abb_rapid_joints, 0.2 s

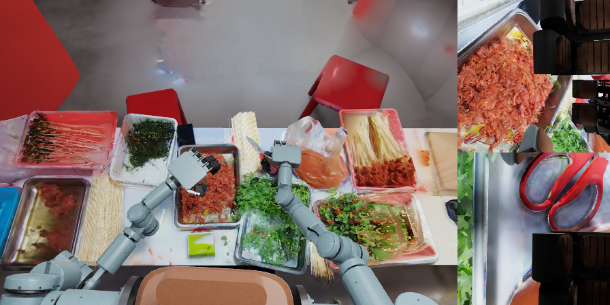R joints 147 -100 -59 12 17 -32 -48, 595 -191 40, -27 11 -96, -80 52 29, 105, tips -76 -56 119, -107 -175 113, -82 -186 109, -14 -82 62, 6 -92 53. L joints -99 -83 -58 83 -125 -16 -59, 459 68 193, 10 -8 -99, 91 -40 13, 38, tips -72 78 105, -76 125 112, -53 136 111, -12 82 61, 8 92 53. Camera 16 -19 1273, 45 1 -89, 5 -100 1
T_ROB_R: MoveAbsJ [146.7,-99.9,-59.1,12.3,16.6,-32.0,-47.9], vmax, fine, tool0;
T_ROB_R: g_MoveTo 104.5;
T_ROB_R: Set_thumb [-75.8,-55.8,119.2];
T_ROB_R: Set_index [-106.8,-174.8,112.7];
T_ROB_R: Set_middle [-82.1,-186.3,109.4];
T_ROB_R: Set_ring [-14.1,-81.5,61.5];
T_ROB_R: Set_little [5.6,-91.7,52.8];
T_ROB_L: MoveAbsJ [-99.1,-82.8,-58.3,82.5,-124.8,-15.9,-58.6], vmax, fine, tool0;
T_ROB_L: g_MoveTo 37.5;
T_ROB_L: Set_thumb [-72.4,77.6,104.8];
T_ROB_L: Set_index [-76.0,124.7,111.9];
T_ROB_L: Set_middle [-53.2,136.2,110.9];
T_ROB_L: Set_ring [-12.1,82.2,60.6];
T_ROB_L: Set_little [8.3,91.9,53.4];

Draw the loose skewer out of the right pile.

T_ROB_R: MoveAbsJ [147.1,-97.2,-40.6,21.0,2.5,-38.7,-53.5], vmax, fine, tool0;
T_ROB_R: g_MoveTo 106.9;
T_ROB_R: Set_thumb [-75.1,-55.6,119.2];
T_ROB_R: Set_middle [-82.2,-186.5,109.3];
T_ROB_L: g_MoveTo 39.6;
T_ROB_L: Set_thumb [-72.4,77.7,104.7];
T_ROB_L: Set_index [-75.7,123.8,111.6];
T_ROB_L: Set_middle [-53.0,135.7,110.8];
T_ROB_L: Set_ring [-12.1,82.3,60.9];
T_ROB_L: Set_little [8.3,92.0,53.7];
